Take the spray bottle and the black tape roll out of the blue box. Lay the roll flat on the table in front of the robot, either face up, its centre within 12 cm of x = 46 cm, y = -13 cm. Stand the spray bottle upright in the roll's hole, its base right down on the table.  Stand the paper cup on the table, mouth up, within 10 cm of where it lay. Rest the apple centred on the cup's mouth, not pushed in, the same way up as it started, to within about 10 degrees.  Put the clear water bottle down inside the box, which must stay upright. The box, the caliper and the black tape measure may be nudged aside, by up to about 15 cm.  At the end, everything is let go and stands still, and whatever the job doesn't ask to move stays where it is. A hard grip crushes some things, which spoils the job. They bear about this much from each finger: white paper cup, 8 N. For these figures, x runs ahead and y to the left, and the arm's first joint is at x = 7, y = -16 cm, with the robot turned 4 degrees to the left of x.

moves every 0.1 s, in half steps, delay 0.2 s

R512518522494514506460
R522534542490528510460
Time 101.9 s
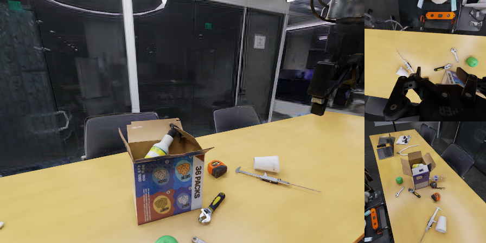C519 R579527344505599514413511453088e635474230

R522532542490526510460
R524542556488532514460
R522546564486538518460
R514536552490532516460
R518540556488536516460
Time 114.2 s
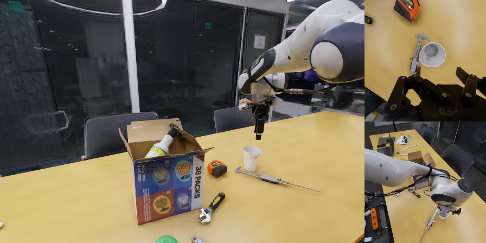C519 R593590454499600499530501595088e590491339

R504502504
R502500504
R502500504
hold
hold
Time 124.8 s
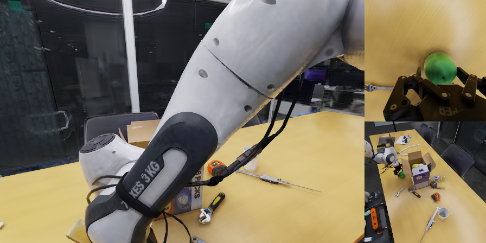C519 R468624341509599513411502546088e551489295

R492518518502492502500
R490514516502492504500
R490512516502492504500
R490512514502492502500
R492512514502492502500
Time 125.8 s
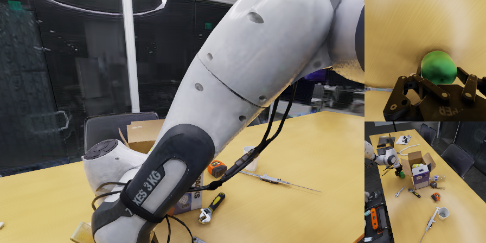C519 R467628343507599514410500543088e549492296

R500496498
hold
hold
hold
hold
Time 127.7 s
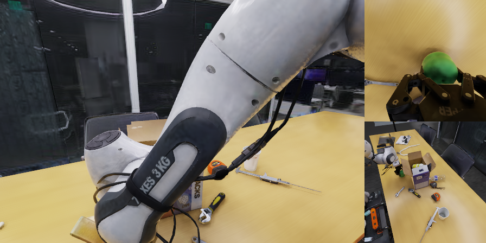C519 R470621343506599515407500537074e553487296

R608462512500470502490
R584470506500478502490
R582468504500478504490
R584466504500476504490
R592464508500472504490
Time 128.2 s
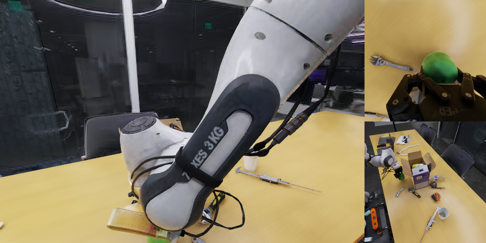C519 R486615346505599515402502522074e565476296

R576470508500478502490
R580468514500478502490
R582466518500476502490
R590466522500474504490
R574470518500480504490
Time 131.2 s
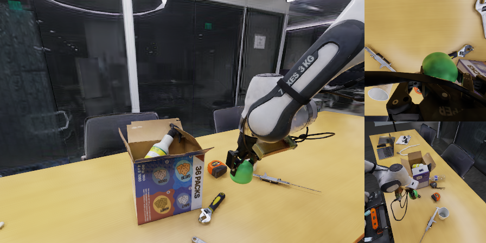C519 R554596391494599516409501459074e602460300

R536498582496494500490
R542496590496494500490
R532498576
R532500578498496500490
R532500582496494502490
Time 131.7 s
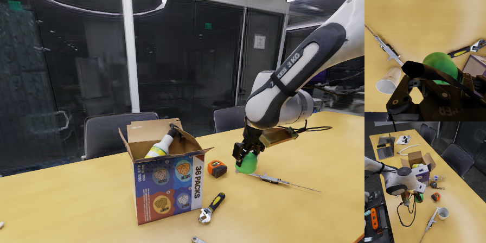C519 R562594403493599515411501454074e601462305

R538498592496492502490
R530500578496494502490
R530500582498492502490
R526502584498490502490
R528500592498490502490
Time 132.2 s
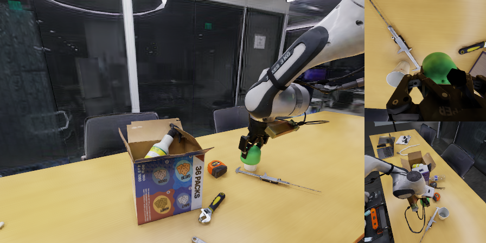C519 R571593416493599515414502450074e601464311

R520502578496492502490
R520502582496490504490
R520502588496488504490
R524502598498486504490
R518504582498490504490
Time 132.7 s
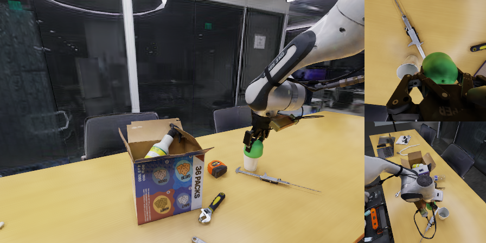C519 R578592428493599514417502444074e600468318

R518506586498490504490
R516506588498488504490
R516504590498486504490
R514504584498488506490
R508518570498490506490
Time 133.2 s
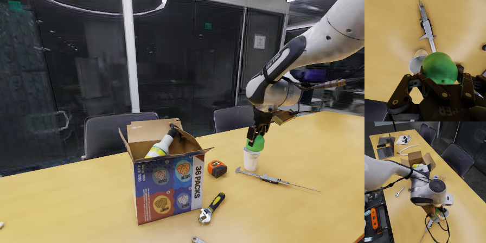C519 R585591441493599513422503437074e601473326

R500530556498494506490
R494538544498496506490
R488538536498496506490
R488532530498496504490
R488526530
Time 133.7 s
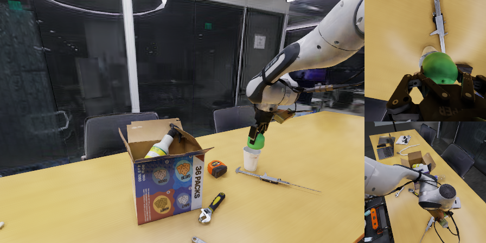C519 R589594449492599512426502433074e602479333

R490522528
R492520528500498506490
R492520526500498506490
R492516524500500506490
R490512522500500506490
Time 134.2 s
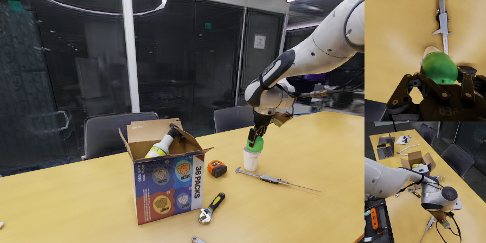C519 R589598452492599511428502431074e601482336

R486508520500500506490
R486506518500500506490
R486504516500502506490
R486504514500502506490
R490504512
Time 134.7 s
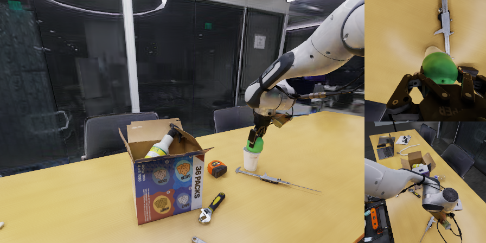C519 R590599453492599511428502431074e601484337

R494504508
R496504504
hold
hold
hold
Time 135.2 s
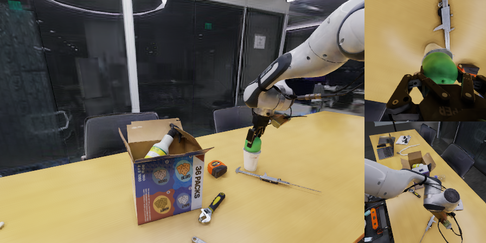C519 R588600455489599511427500431074e601485339

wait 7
R500502496
R500508494
R500508494
R500508496
R500508496
R500506496
R500508496500500500514
R500508496500500500514
R500508496500500500514
R500506498500500500510
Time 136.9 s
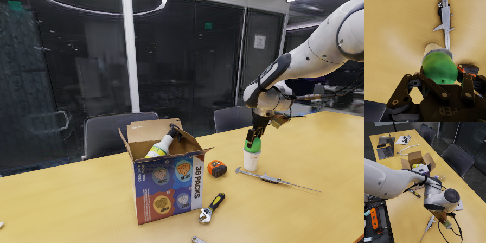C519 R588601454489599511427500431076e601485339

R498504500
hold
hold
hold
hold
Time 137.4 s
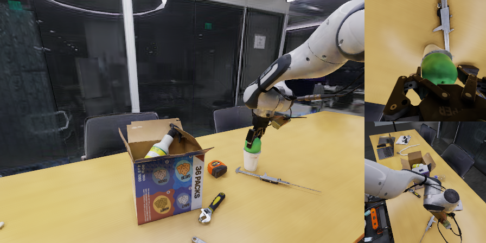C519 R588601454489599510427500431088e601485338

hold
R500454502
R498406502
R468378488498510502500
R438362470492520504500
R420384454488526504500
R416412450486528502500
R422438450484530498500
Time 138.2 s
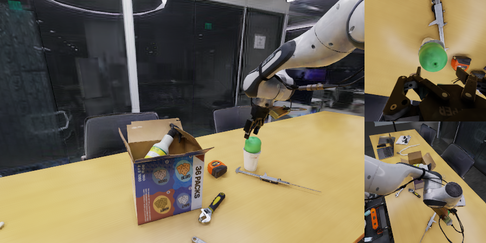C519 R582587454486598512425497434088e601481335

R454466460486524496500
R458468462488524496500
R458464462488526496500
R448454458486530496500
R458456464488524496500
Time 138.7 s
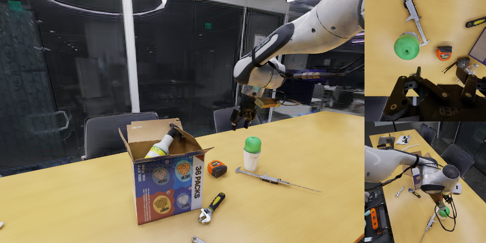C519 R566577448482598508417490445088e598476329

R454454464488524496500
R452452462488524496500
R444452458488528496500
R456458466490522494500
R452458462490522496500
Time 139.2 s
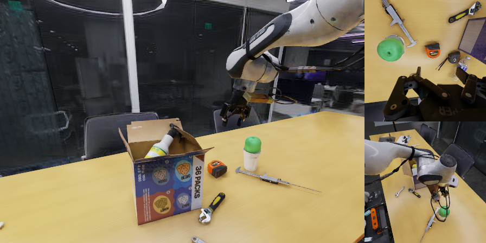C519 R555571442480598505411484457088e596475326

R450458460488524496500
R442454458488526496500
R456460464490522496500
R452458462490520496500
R448458460490522496500
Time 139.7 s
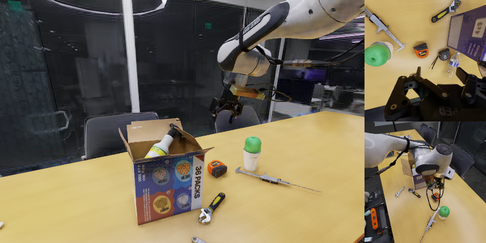C519 R542565436479598503407481468088e594473323

R440454456488524496500
R454462464490520496500
R452460462490520496500
R448460460490522496500
R440458454490524496500
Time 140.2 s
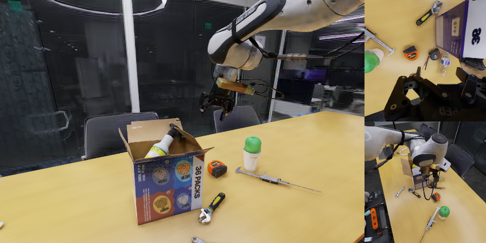C519 R530559430477597501405477478088e591472320

R454464462490520496500
R450462460490520496500
R448460460490522496500
R440456456490524498500
R454464462490520496500
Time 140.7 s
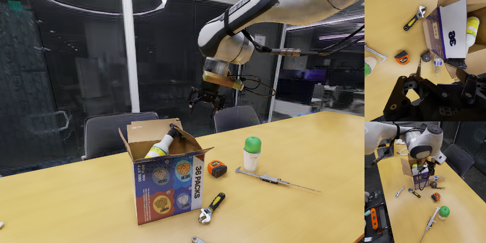C519 R518554424475597500404475488088e589471318

R450468458490520496500
R446470458490522498500
R436472454488526498500
R450476462490522498500
R444486460488522498500
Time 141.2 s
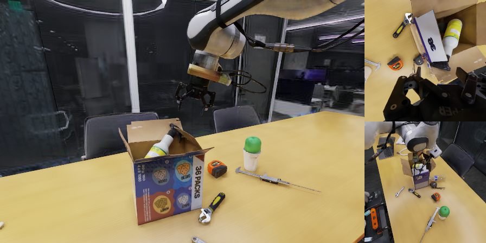C519 R506549418473596499404473499088e587471317

R440498458488524498500
R430506454486528500500
R442508466490524498500
R440520470490524500500
R436530474492526500500
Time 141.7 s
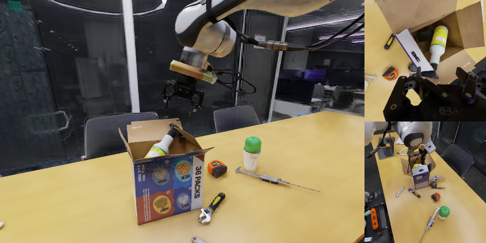C519 R494548409471596496405471511088e584472315

R434536474492528502500
R444532478494524500500
R452532478494522500500
R460528480494520500500
R466526482494520500500
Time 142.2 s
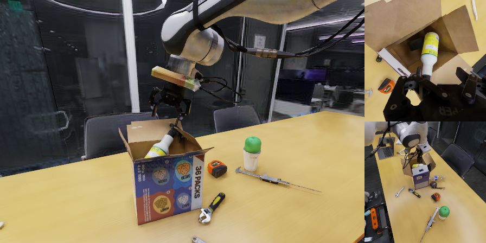C519 R482553404468595496407470522088e580474315

R472524484494518500500
R478520486494516500500
R482518488496514498500
R484514488496514498500
R484514488496512498500
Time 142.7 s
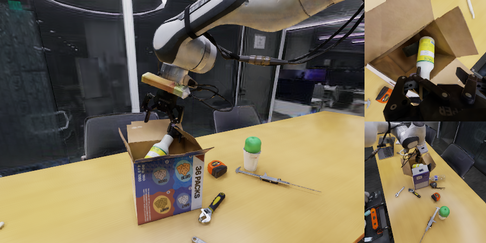C519 R476558401467594495409469529088e577475315

R484512488496512498500
R484514488498512498500
R488510492498512498500
R492508492498510498500
R498504494498508498500
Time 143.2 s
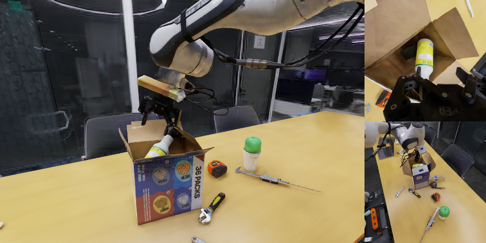C519 R473560399466594495410469533088e576476315

R500502496498508498500
R500502496498508498500
R500502496498508498500
R500502496498506498500
hold
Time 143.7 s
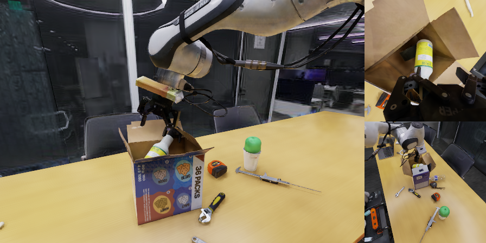C519 R473560399466594495411470534088e575476315

hold
hold
R504500502
R504500502
R504500502
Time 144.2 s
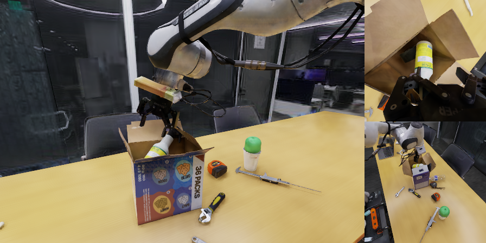C519 R472561398466594495412470537088e575476315

hold
hold
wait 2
R500530498
R500560498
R500566500
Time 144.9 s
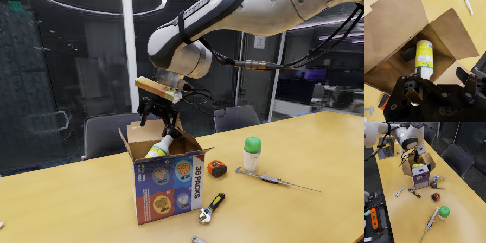C519 R473561398467594495412470537088e575477315

R496580502
R494586502
R492572502
R490576500502498504500
R488578498502496506500
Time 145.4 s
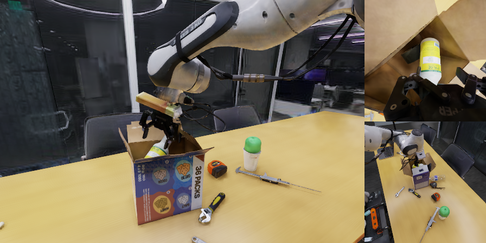C519 R474572398469595496412472538088e573478316

R488566496502496506500
R488556496500496506500
R488542498500496506500
R488524500500496506500
R488510500500496506500
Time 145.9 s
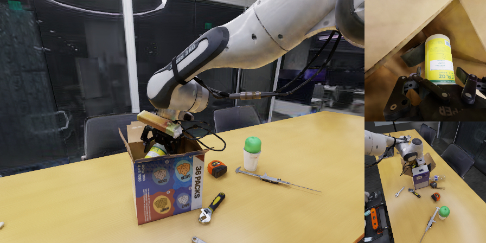C519 R474588398469595497412473539088e570482318

R488502500500496506500
R488500498498494506500
R488500498498494506500
R490500498498494506500
R490498500498496504460
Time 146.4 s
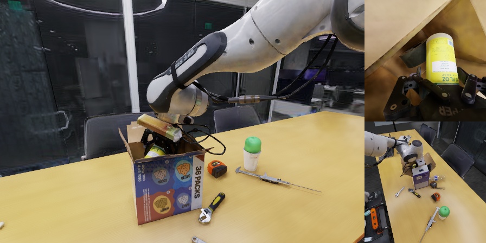C519 R474590398469595497412472538088e569483319

R494496502500498504460
R496496504500500502460
R498496504500500502460
R498472502500500500460
R500446502500500500460
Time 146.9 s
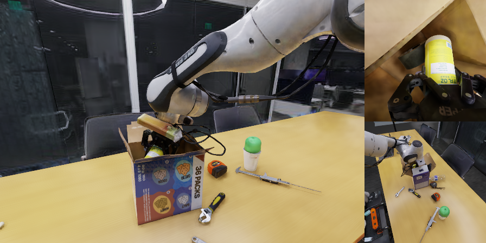C519 R473589398467594496412471537068e570483319

R502418502500500500460
R510394498
R520380494
R530374492
R534368492502496496490
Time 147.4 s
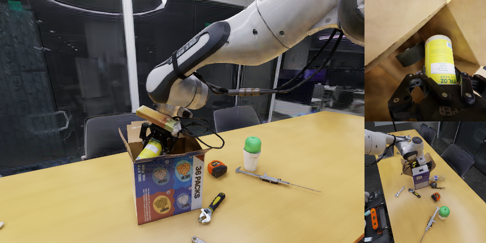C519 R471581399465593497412468536067e571481318

R536362494508492496490
R534352496516482498490
R532344496522474500490
R542352498526466502490
R554364500530462502490
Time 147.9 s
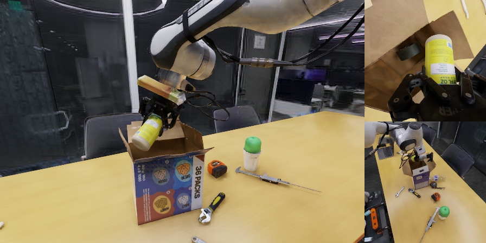C519 R472556399461592499412463529067e578473313

R580402504530460502490
R600434504530460502490
R592468498522470500490
R594486498522474504490
R592496496522472508490
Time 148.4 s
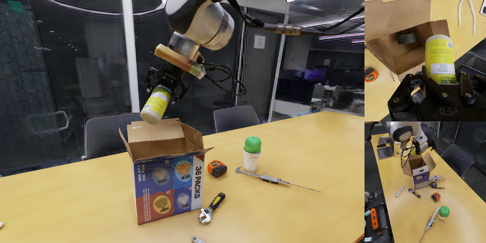C519 R480534402455589506411455500067e588466307

R588498494522474508490
R598498496522474508490
R604494496524472508490
R596492494522474508490
R600490496522472510490
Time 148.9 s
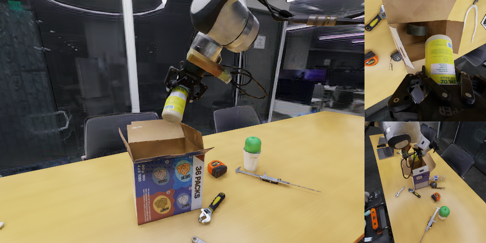C519 R495534405450586510415453478067e597461301

R602490498524472510490
R594490500522474508490
R598492500524474508490
R598490500524472510490
R590490498522474510490
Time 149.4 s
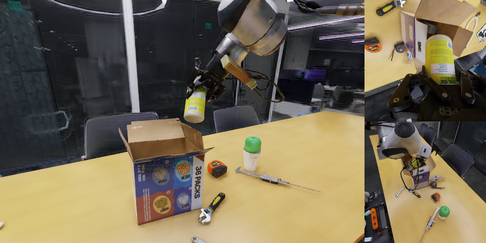C519 R511534407443581512424453456068e605458296

R594496500522472510490
R596500496524468510490
R580502492520470508490
R580510492520468510490
R578518492522466512490
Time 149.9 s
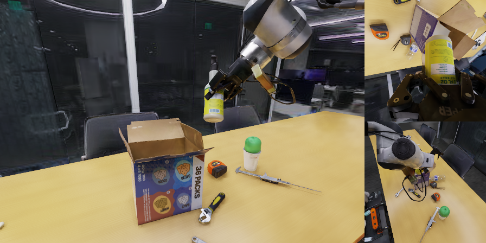C519 R528535411436576514435457437068e610457293

R566518490518470510490
R564530492518470510490
R560540494520468510490
R550540496518472510490
R546556498518472510490
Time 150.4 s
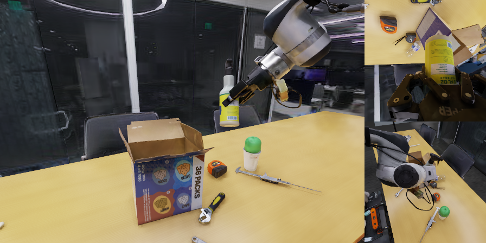C519 R541541411430571512451464420068e613457293

R542566500518470510490
R540572500518470510490
R536578502518470510490
R530582502518472510490
R526584502518472510490
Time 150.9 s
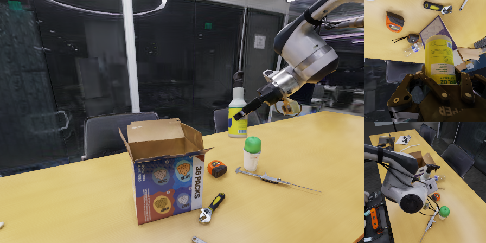C519 R550553412425565508468474409068e612459299

R518562502514478508490
R516562504512478510490
R516562506514478510490
R518568510516476510490
R516554512512480508490
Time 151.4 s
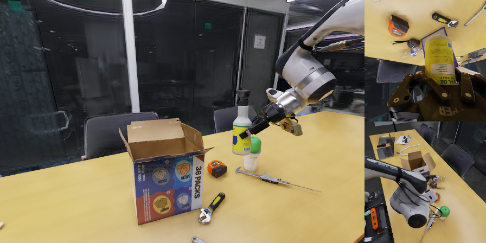C519 R555569411421562503482482403068e609462309

R516560512512480508490
R514564514514478510490
R516572514516476512490
R512558512512480510490
R510564512510482508490
